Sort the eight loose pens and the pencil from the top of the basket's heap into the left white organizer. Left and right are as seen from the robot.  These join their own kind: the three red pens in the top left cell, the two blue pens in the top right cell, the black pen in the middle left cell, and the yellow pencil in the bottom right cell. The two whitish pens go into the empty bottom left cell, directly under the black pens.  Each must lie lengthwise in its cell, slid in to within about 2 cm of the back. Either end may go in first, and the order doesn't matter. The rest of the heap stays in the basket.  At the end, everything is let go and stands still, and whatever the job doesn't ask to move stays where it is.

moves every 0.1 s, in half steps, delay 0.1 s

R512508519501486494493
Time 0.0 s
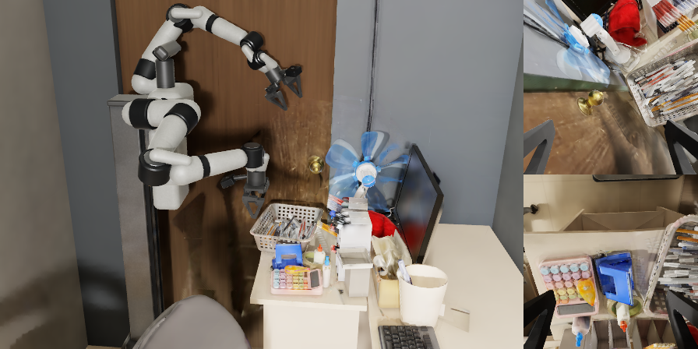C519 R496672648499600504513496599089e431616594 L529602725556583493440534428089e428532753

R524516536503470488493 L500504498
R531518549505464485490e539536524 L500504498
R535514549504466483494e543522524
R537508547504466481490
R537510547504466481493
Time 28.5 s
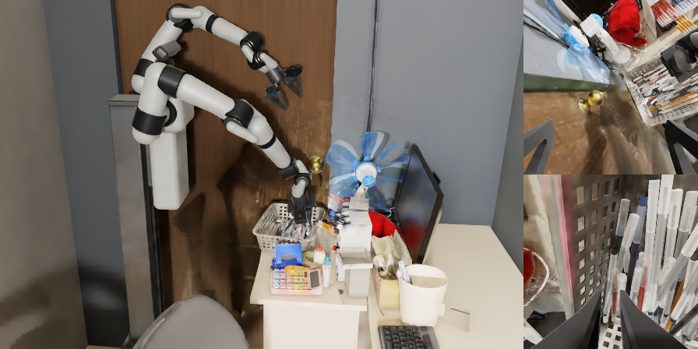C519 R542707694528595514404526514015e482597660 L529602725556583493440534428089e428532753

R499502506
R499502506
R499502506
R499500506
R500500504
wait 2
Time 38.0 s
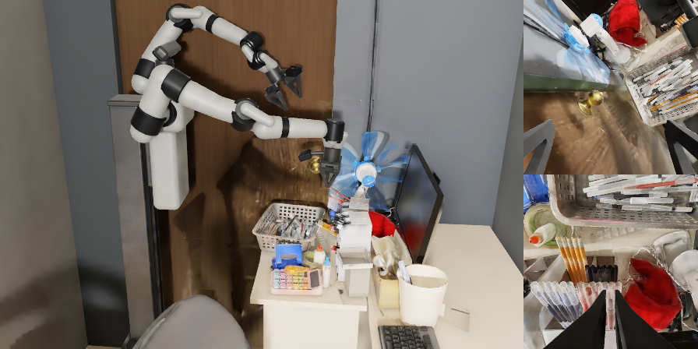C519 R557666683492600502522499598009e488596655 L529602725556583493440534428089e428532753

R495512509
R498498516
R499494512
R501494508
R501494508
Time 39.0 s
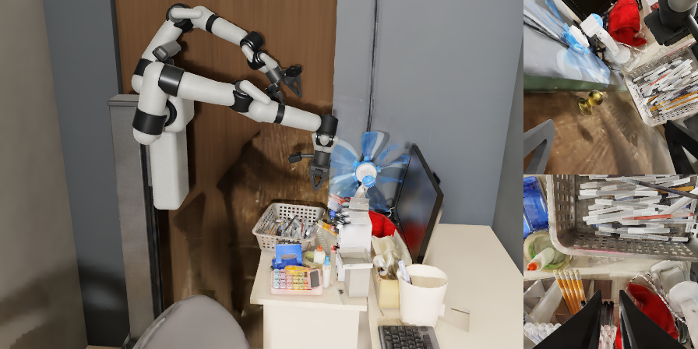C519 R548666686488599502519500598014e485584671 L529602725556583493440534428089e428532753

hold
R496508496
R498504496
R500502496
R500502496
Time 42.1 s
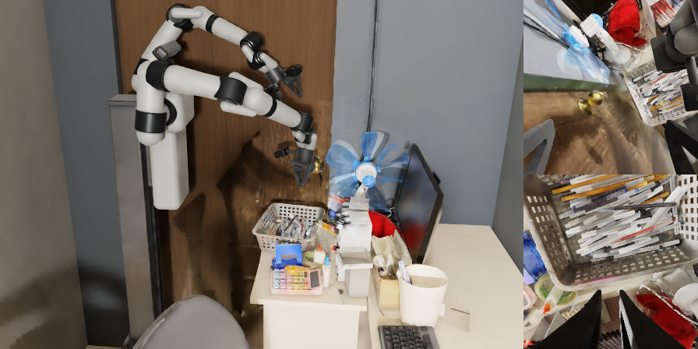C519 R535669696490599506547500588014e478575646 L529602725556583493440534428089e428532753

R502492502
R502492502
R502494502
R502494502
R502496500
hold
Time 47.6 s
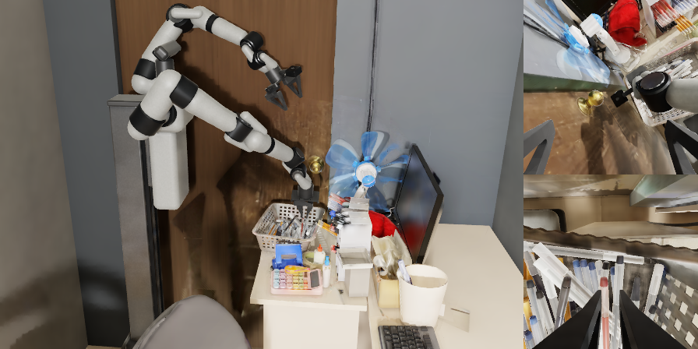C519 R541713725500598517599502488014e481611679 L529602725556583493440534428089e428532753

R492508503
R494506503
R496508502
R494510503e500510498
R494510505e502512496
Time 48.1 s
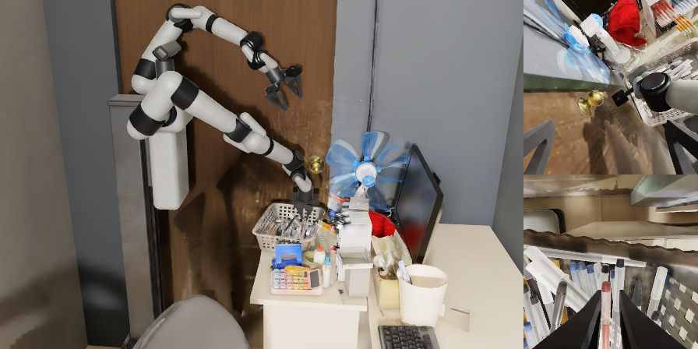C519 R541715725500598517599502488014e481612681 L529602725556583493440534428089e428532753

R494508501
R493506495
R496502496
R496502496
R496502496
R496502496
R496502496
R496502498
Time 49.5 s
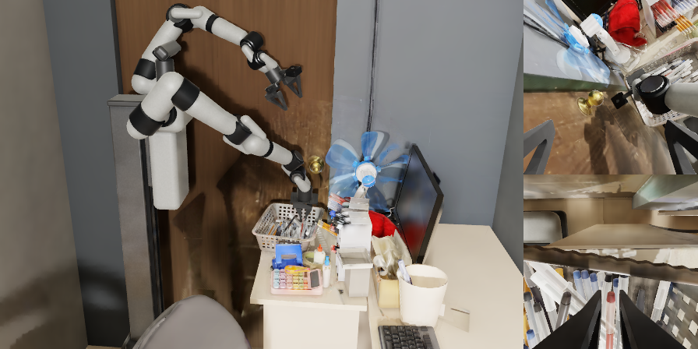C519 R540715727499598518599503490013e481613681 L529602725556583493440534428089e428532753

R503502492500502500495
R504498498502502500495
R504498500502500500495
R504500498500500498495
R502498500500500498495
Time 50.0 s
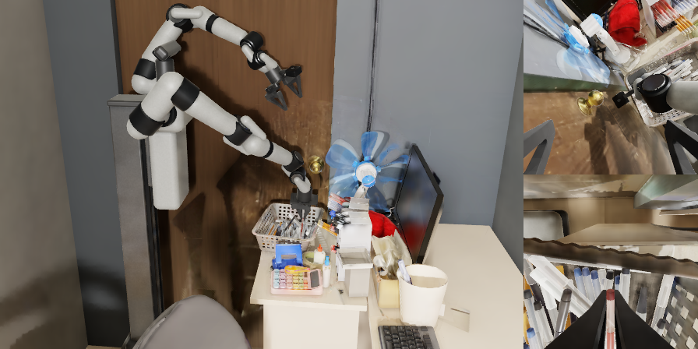C519 R540716726498598518599504489006e481613680 L529602725556583493440534428089e428532753

R504498500500500498495
R502494500500500500509
R502488502
R502484498
R504482496
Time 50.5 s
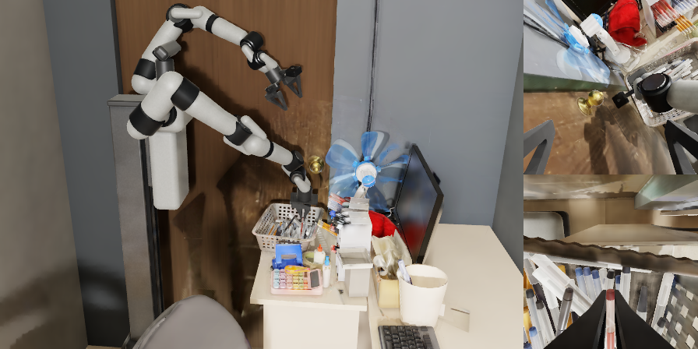C519 R540715726498598519599504489006e481613679 L529602725556583493440534428089e428532753

R504488496
R504494496
R502498498
R504498498
hold
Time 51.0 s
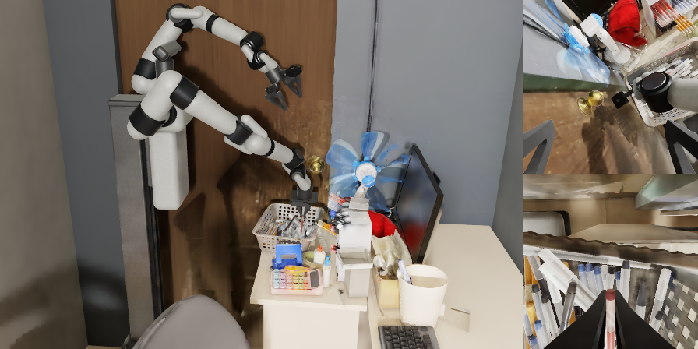C519 R540713726498598519599504489007e482612676 L529602725556583493440534428089e428532753

hold
R502484500
R502470500
R497460486500484498500
R493456469498468496500
R492456457498464498500
R493454454498464498500
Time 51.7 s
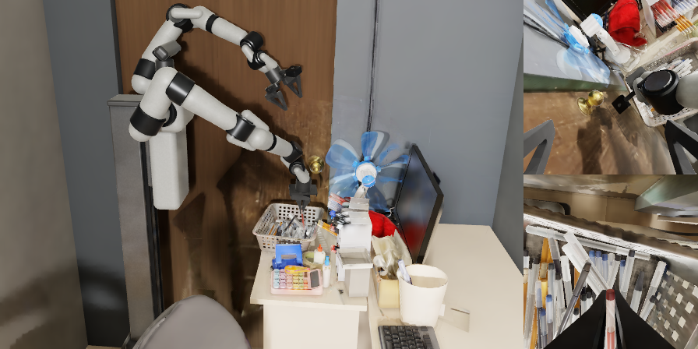C519 R538705723497598518600502504007e483607668 L529602725556583493440534428089e428532753

R488458459498462498500
R486460459498462498500
R485466453496462498500
R487472449496462496500
R484478445496462498500
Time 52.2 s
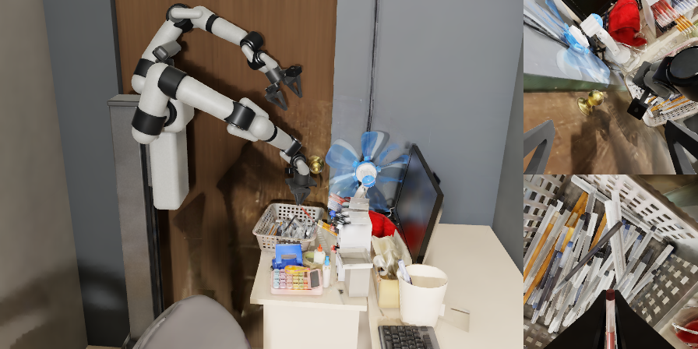C519 R534695715494599515592500538007e483595656 L529602725556583493440534428089e428532753

R480484444496462498500
R480488440498462498500
R478492440498460498500
R480494438496462496500
R478492440496462496500
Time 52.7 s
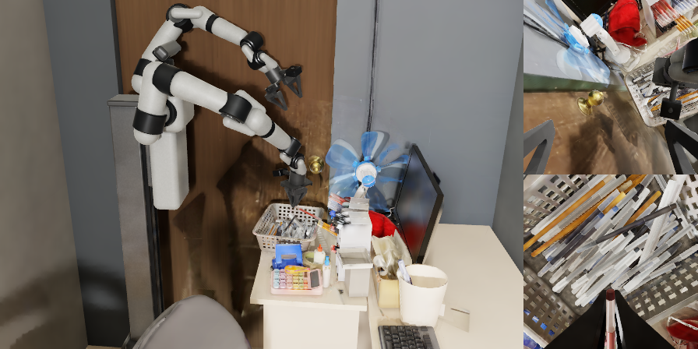C519 R529692701491599511573499568007e481588646 L529602725556583493440534428089e428532753

R478492444498462498500
R482492442498462498500
R480492442498462496500
R478492444498462496500
R482492444498460498500
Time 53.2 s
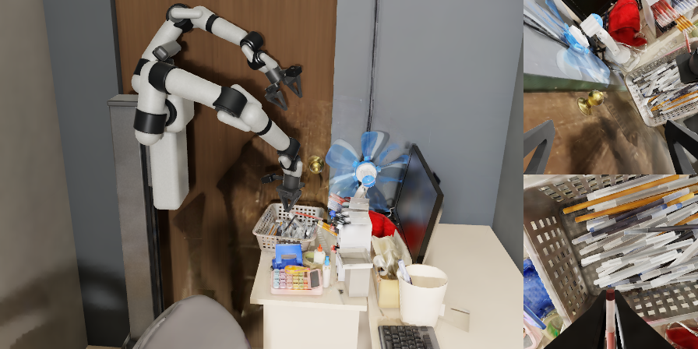C519 R523690688491599506545499589007e478582640 L529602725556583493440534428089e428532753

R490492441498460498500
R523494451500474500500
R556494456500486502500
R563496471500490502500
R553504491501492506500
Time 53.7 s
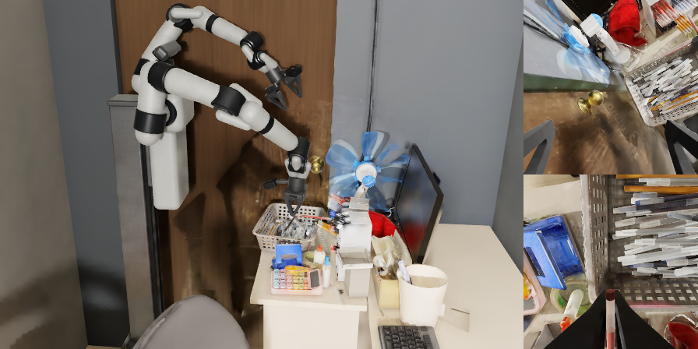C519 R529687673490600502524500597007e478583640 L529602725556583493440534428089e428532753

R556508498503496506500
R563508492501498506500
R536510494499498506500
R501498510497498490500
R491478513493496475500
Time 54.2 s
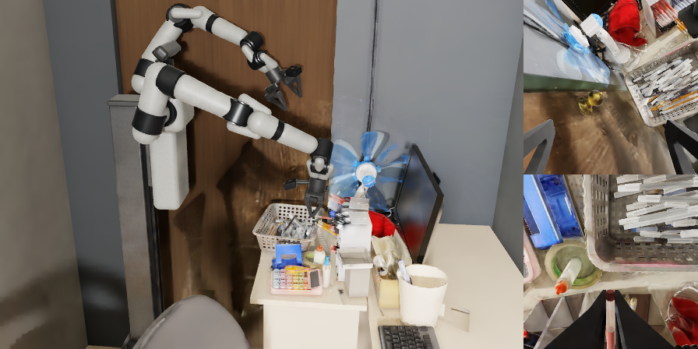C519 R542687671489599503521500598007e483591651 L529602725556583493440534428089e428532753

R502452500495500466500
R522442478492506461500
R508458483492502465500
R502468496493500467500
R502470498492500465500
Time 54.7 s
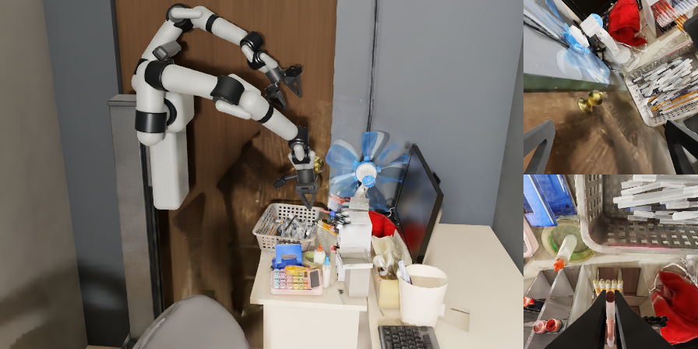C519 R541679673517599497520499598007e475574642 L529602725556583493440534428089e428532753

R504470496492500463500
R505472493492500465500
R506474495492500465500
R506474497492500465500
R502474498493498467500
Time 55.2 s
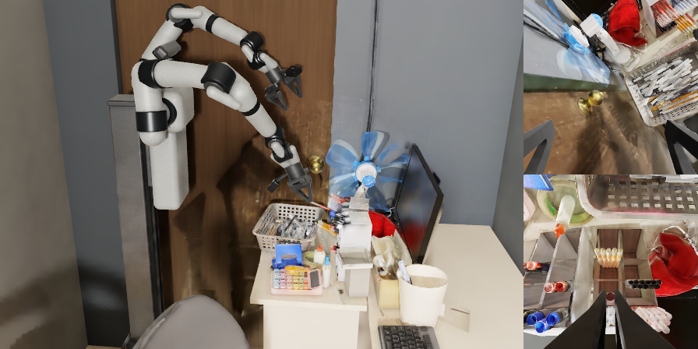C519 R542673672547588491521499598007e470565639 L529602725556583493440534428089e428532753

R502484498494498481500e493498487
R502494498497500494500e497504486
R504498498
R500502496
hold
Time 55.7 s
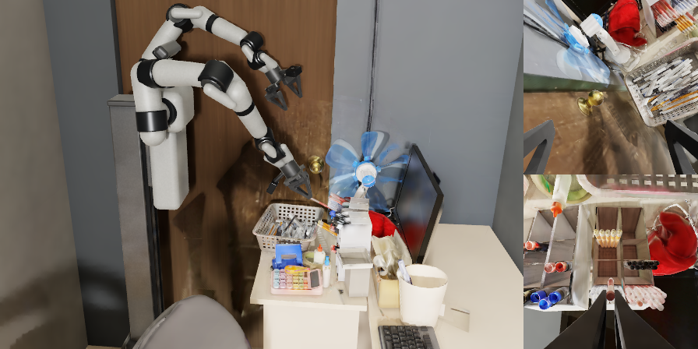C519 R542670672557581489520500598006e468564638 L529602725556583493440534428089e428532753

hold
hold
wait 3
R483500508500502502500
R463498516500504504500
R440478520
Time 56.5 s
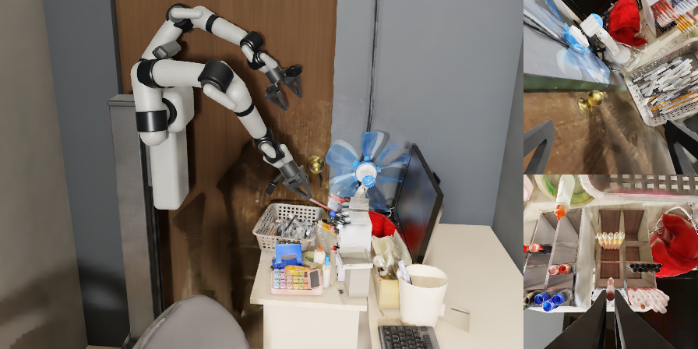C519 R540671673556582488521500598006e468563637 L529602725556583493440534428089e428532753

R431454515
R433444509500502502500e451454475
R432446507e449460473
R470444525
R504446542500500500500
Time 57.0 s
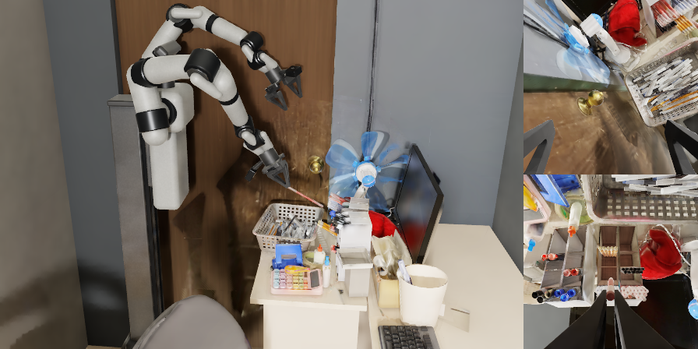C519 R523661678553584488521500598006e460555634 L529602725556583493440534428089e428532753

R525444550
R517452549500502504500
R534484523501500506500
R558508498501500506500
R551526483501502506500
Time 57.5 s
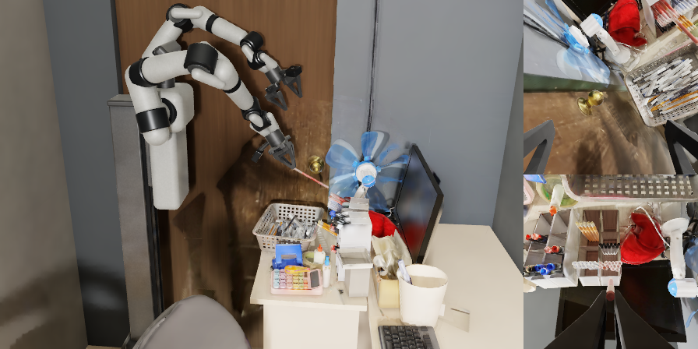C519 R530650686553584488522500597006e459552637 L529602725556583493440534428089e428532753

R543532492503500506500
R545532504503496506500
R546532497
R540530498
R536528502502496504500
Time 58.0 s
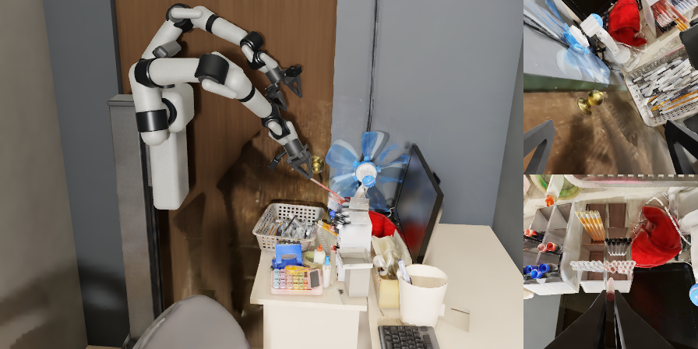C519 R543657681549586487524501597006e467560638 L529602725556583493440534428089e428532753

R538526502
R540524500
R538524500
R538524502
R538524502
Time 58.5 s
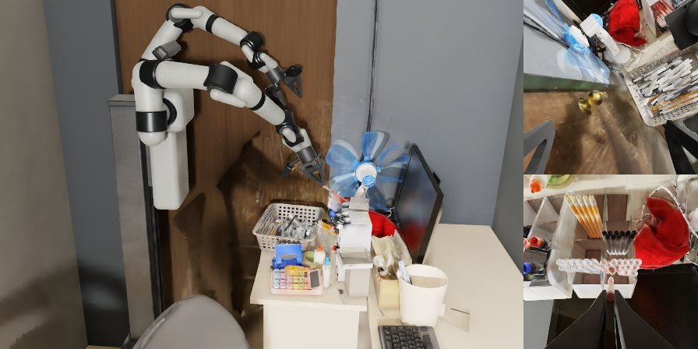C519 R554662679548587487524501597006e472567640 L529602725556583493440534428089e428532753

R523516506
R505508510502498502514
R497502512502498502506
R497500512
R499500508
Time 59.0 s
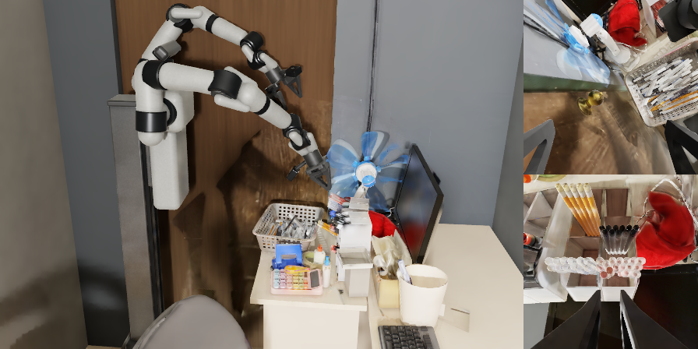C519 R558665678548587488523501597014e474570642 L529602725556583493440534428089e428532753

R499502508
R499500506
R498500504
R469478509
R437456516
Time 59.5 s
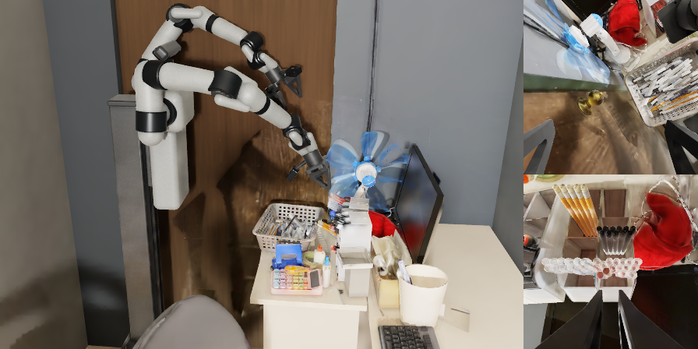C519 R557665680547587489522500597013e474570642 L529602725556583493440534428089e428532753

R456462506
R494480484
R506498477498506498500
R501502488
R501502490
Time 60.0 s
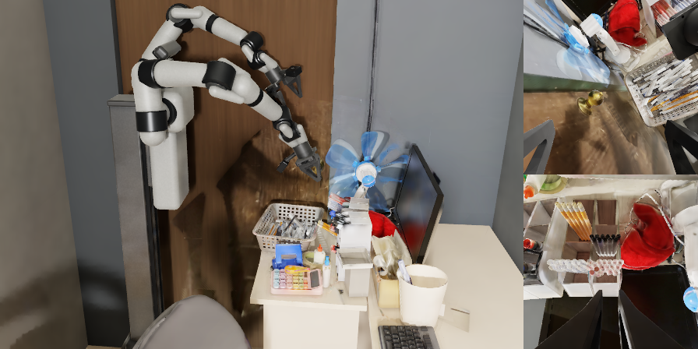C519 R550659684548587491521499598013e471564641 L529602725556583493440534428089e428532753

R499502492
R499500494
hold
hold
hold
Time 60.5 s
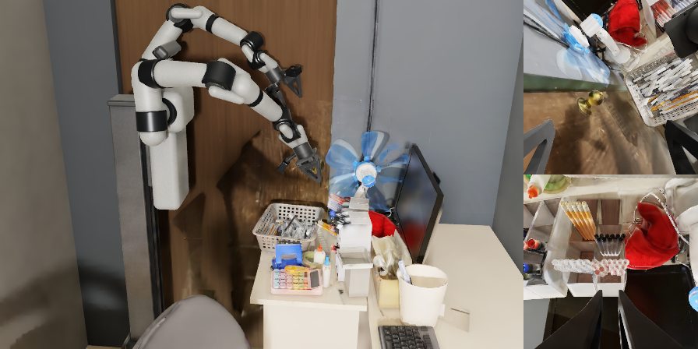C519 R550659683548587490522500598013e471564640 L529602725556583493440534428089e428532753

hold
R487516509496484502500
R474534519494468505500
R467542528492460505500
R463540536494458505500
R460542540495458507500
R461544534495458507500
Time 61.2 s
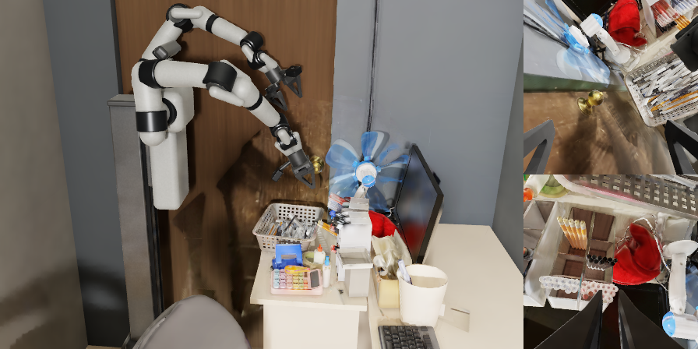C519 R545666684548588495500505600013e471565641 L529602725556583493440534428089e428532753

R463544534495458507500
R463542534495460507500
R463542534495460507500
R463542532492458505500
R463542532492460505500
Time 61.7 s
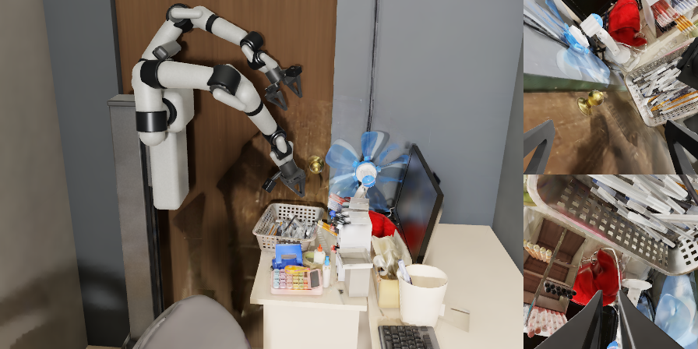C519 R535677692543590506463511592013e474568645 L529602725556583493440534428089e428532753

R461542534493460507500
R463542534495458507500
R461542530495458507500
R463544530493460507500
R463546530493460507500e515538513
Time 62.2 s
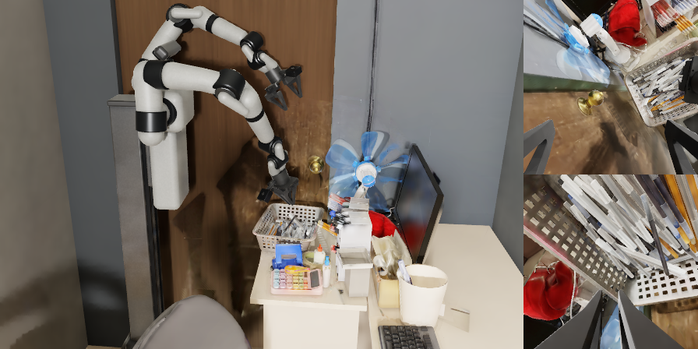C519 R527688698535593514434514574013e477573650 L529602725556583493440534428089e428532753

R467552531493460507500e517548510
R469556527495464509500
R480536520497476506500
R485532514496482504500
R497532508498484502500e508536499
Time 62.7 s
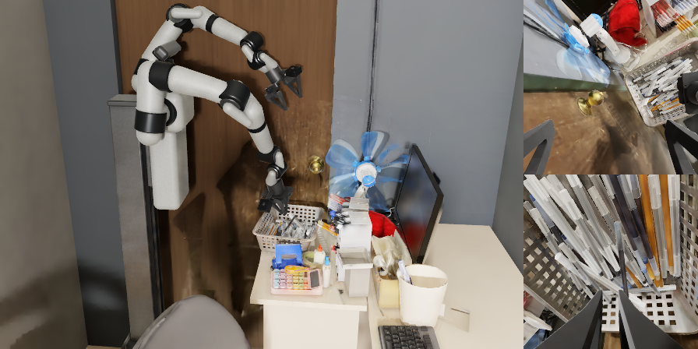C519 R521699702527595517416514553013e480582654 L529602725556583493440534428089e428532753

R495534507498486502500e507540493
R491530511500490504500
R496522504498492504500
R498516504498492502500
R493514509498492502500
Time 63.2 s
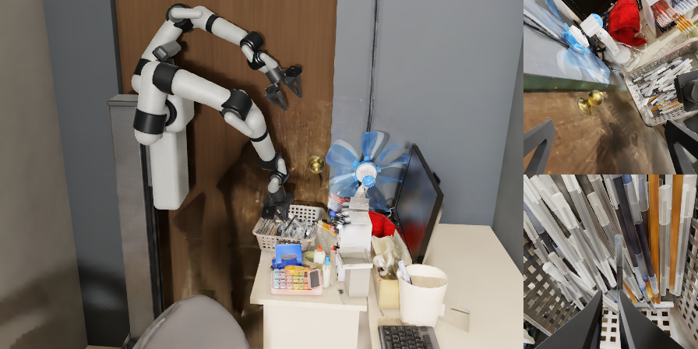C519 R522705703525595518412515545013e481588654 L529602725556583493440534428089e428532753

R495512507500492502500e501520492
R496512504500492502500e501520490
R495510509
R498512498498496502500
R498508500
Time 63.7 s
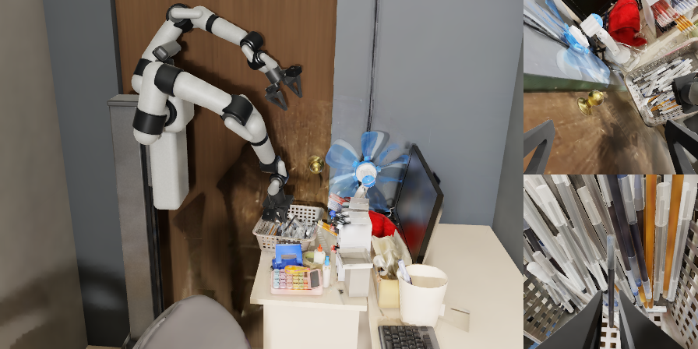C519 R521708705524595519410514541013e482592654 L529602725556583493440534428089e428532753

R496504500
R494502503
R496502502
R494502503
R496500502
R496500502
hold
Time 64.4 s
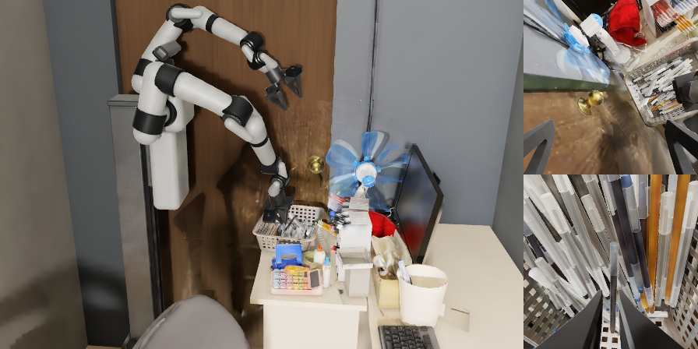C519 R521709703523595519410514540013e482593654 L529602725556583493440534428089e428532753

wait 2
R500508502
R500516502
R500520502
R500520500500502500500
R502518502
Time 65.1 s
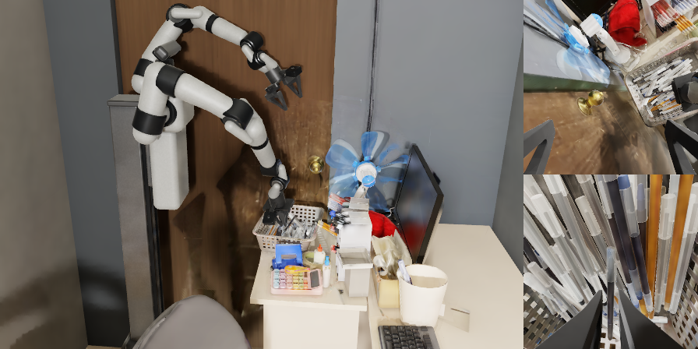C519 R521712704523596518409514540013e482595655 L529602725556583493440534428089e428532753

R502516502
R504512500e499520492
R502508498e499516488
R502506502
R505510491
